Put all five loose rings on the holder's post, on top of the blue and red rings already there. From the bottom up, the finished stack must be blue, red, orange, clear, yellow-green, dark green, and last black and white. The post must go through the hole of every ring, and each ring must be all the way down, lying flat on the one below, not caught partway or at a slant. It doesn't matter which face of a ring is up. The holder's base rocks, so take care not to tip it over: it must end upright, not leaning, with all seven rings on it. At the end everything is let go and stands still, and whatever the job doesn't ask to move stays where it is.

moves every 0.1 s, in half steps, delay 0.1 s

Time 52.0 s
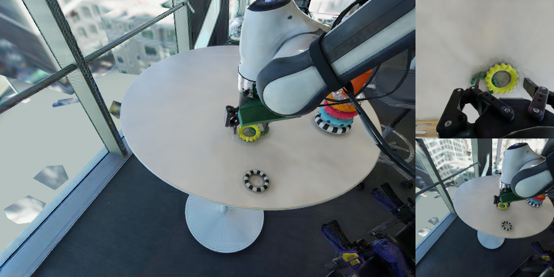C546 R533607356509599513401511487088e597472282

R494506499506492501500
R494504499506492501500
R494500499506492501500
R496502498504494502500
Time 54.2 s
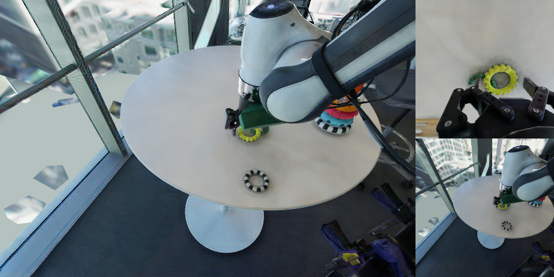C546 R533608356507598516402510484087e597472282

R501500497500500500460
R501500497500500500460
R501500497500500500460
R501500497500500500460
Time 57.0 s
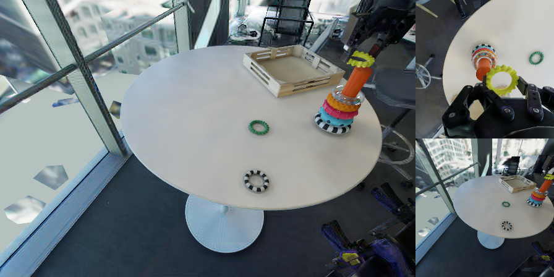C546 R594555367497600506401498485064e639448259

R531504508496496505490
R520500509498496504490
R513502509498496504490
R507504507498496504490
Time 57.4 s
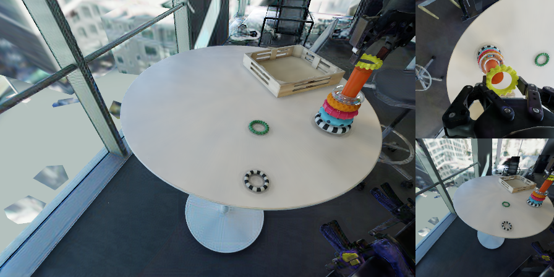C546 R599557367497600504401498486064e640448259

R505508508500496504490
R506512510500496504490
R506514513500496504490
R505510516500496504490
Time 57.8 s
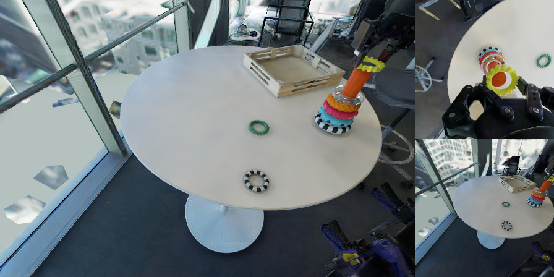C546 R601558367497600503401498485064e640448259

R502506518500496504490
R497504518502496503490
R496502519502496503490
R496502519502496503490
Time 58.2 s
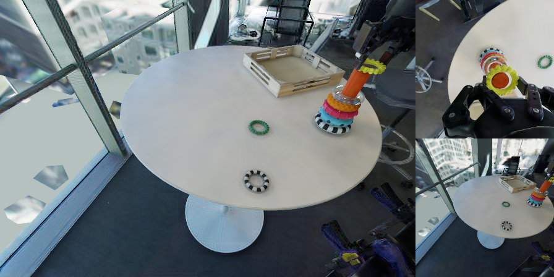C546 R602559366497600503401498485064e640448259

R496502519502496503490
R496502517
R497502514
R495500510
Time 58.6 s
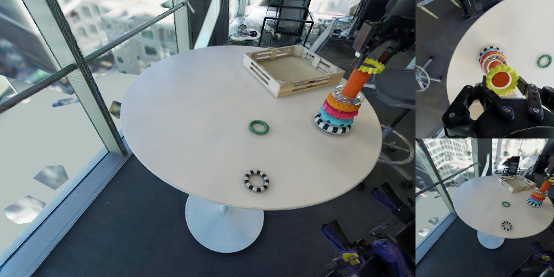C546 R602560368496600504401496484064e640448259

R494498509
R494498506
R497498502
hold
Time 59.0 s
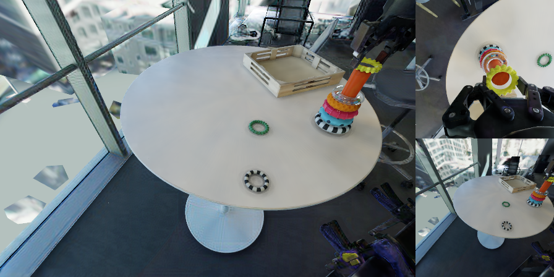C546 R601560369496600504401496483064e639449260

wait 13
R501502497
R501506494
R501512497497500499490
R501518497
R501520497
R502524499496500498490
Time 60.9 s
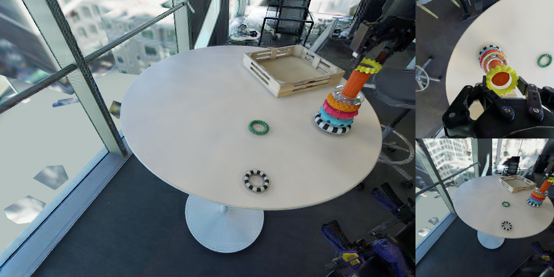C546 R601560369496600503401496484064e639449261

R502526499
R500524500496498498490
R498524501
R499524503498498497490
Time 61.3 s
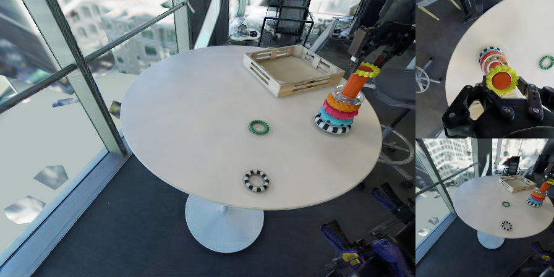C546 R601563368497600501401497484064e638449262

R499522503
R499524506
R499524506502500499490
R500522507
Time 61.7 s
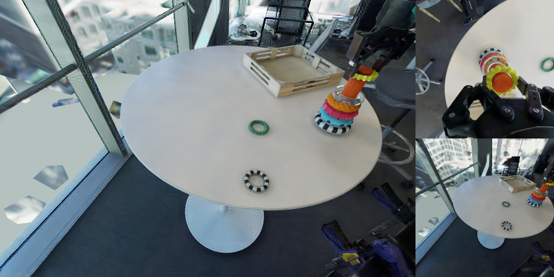C546 R601565367498600500401498483064e637449263

R498524508504500502490
R498526508507500503490
R498526508508500505490
R500528507508500505490
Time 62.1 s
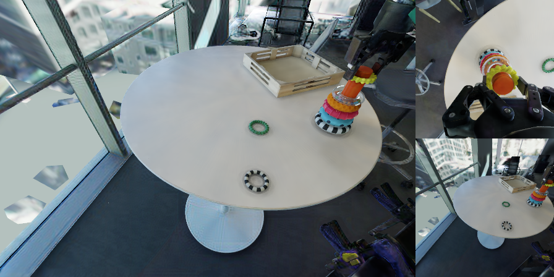C546 R601567367498600500401498484064e636450264

R500530507508498505490
R500528507508498505490
R500528507508498505490
R501528509507498503490
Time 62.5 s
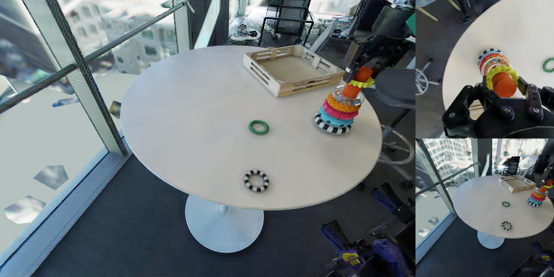C546 R601570367496600501401497484064e636450265

R503526508506498501490
R501526509506498501490
R501528509506498501490
R500528507506498501490
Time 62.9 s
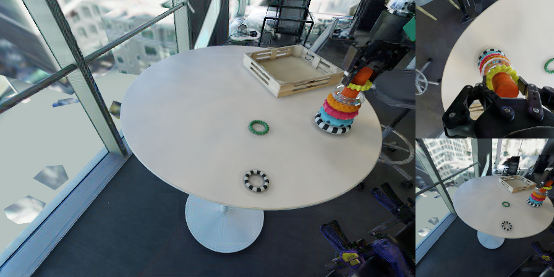C546 R601572367496600501401496484064e635450265

R500528507
R500530507
R500526507506498501490
R500522507506498501490
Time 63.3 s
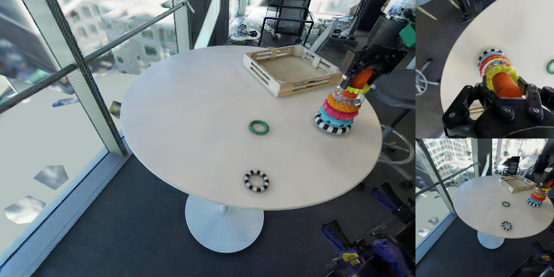C546 R601574367496600502401497484064e635450267

R500516507506498501490
R497512507507498503490
R497510507505498504490
R499510506
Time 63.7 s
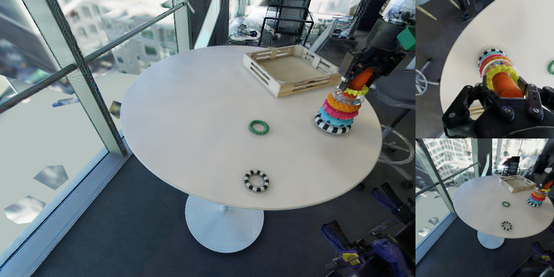C546 R601576368496600502401496484064e634451267

R500510504
R502506503
R501504502
hold
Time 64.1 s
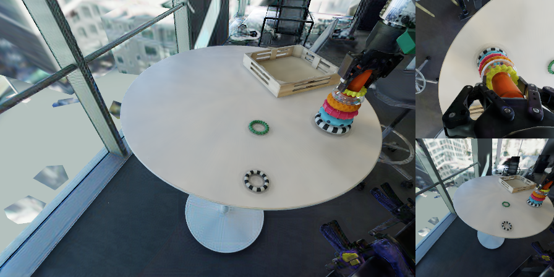C546 R601577368495600504402496483064e634451267

hold
hold
hold
R501498502500500500515
R501498502500500500515
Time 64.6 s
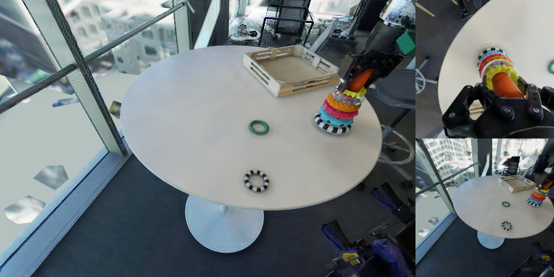C546 R601577368495600504402495483064e634451268

R501498502500500500515
R501496502500500500509
R499476503
R500456504
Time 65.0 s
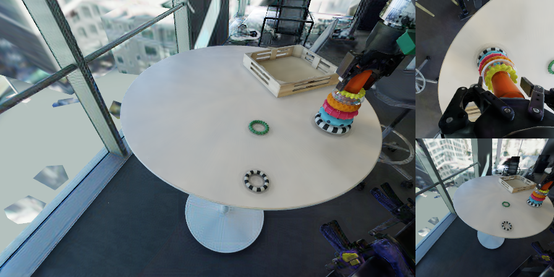C546 R601577368495600504402495483079e634451267

R485440524
R474432541498500497500
R458446553495500496500
R445464562494502494500
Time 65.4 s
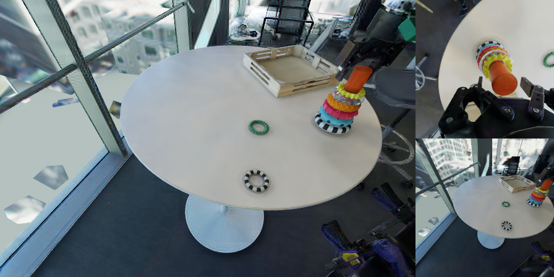C546 R599570373493600506402495483079e634451267

R433486567493502493500
R422508564491504494500
R416522561490504492500
R412528559490506492500
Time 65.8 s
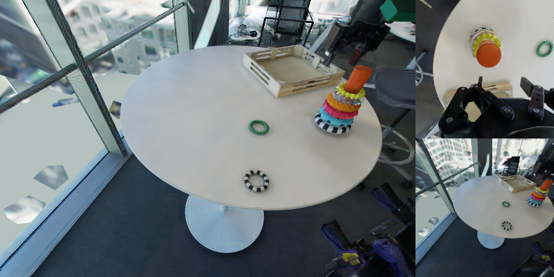C546 R590566382494600506402495481079e629453273

R410532548491506494500
R406536539493506493500
R407536529493506493500
R407540510493506493500
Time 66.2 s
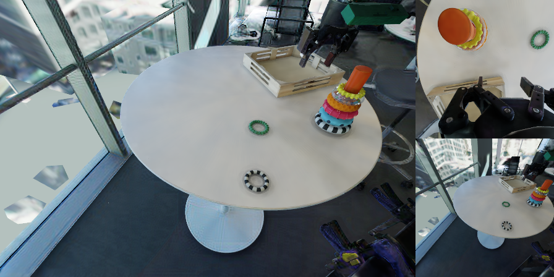C546 R578571388495600505402496481079e621459282

R410542496491506494500
R412544485491506494500
R418544472494506494500
R423546462494506494500
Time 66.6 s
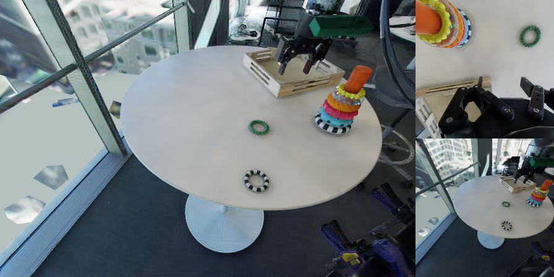C546 R565578388496600503402497481079e614464286

R426544455494506494500
R431544449497506495500
R435546447500506496500
R440548444500506496500
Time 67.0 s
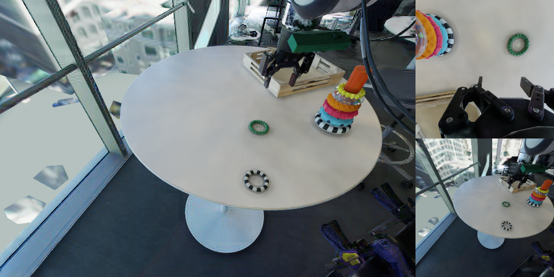C546 R554585381498600500402498481079e610467287

R449550435500506496500
R456552431500506496500
R462550429501506494500
R469554434502504496500
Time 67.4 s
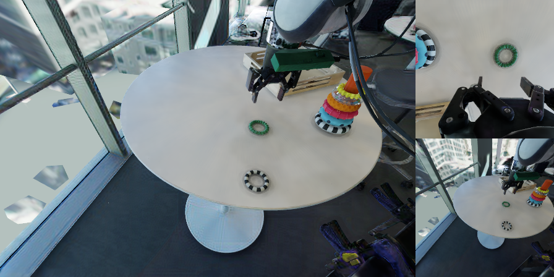C546 R545592372499600499402498482079e606468286

R478552443502504496500
R487542458502504496500
R496540476502506496500
R500538488502506496500
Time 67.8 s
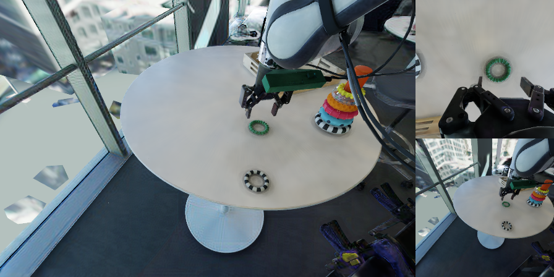C546 R541599364499600499402499481079e603469285

R501536494
R500534496
R497530495
R497526495
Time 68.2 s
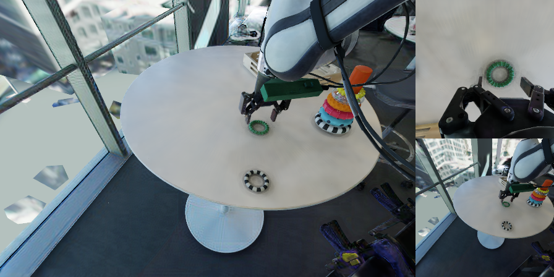C546 R542604363500600499402499482079e601471286

R495518496
R494518494
R494518494
R494516494
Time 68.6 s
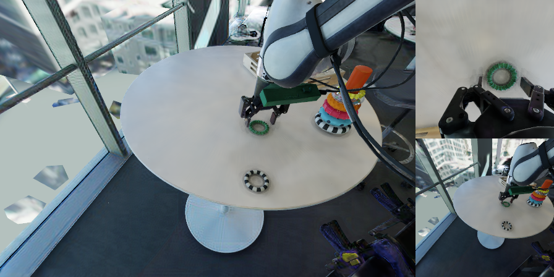C546 R542607363500600499402500482079e600472287

R494516494
R494512494
R492508495
R492504495
